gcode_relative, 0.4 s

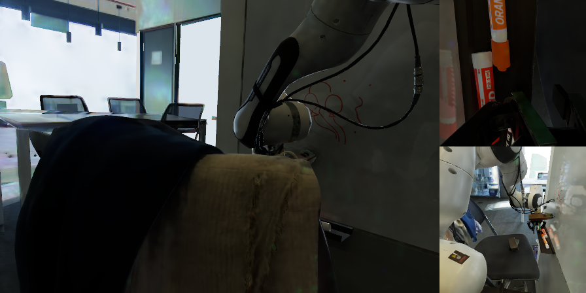R 590 -264 131, 1 -10 -99, -8 99 -11, 38. Camera 103 403 439, 71 -68 -15, -69 -73 5

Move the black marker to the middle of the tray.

G91 G1 X-1.7 Y2.0 Z6.0 A0.0 B0.0 C0.0 S37.9
